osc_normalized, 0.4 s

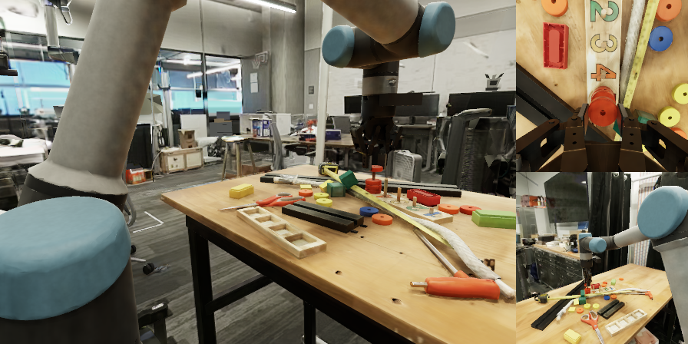R 641 55 89, 0 0 -100, -94 34 0, 33. Camera -15 -306 218, 62 76 -21, 77 -64 -2

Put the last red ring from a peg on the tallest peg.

[0.001, -0.001, -0.018, 0.000, 0.000, 0.000, 0.99]
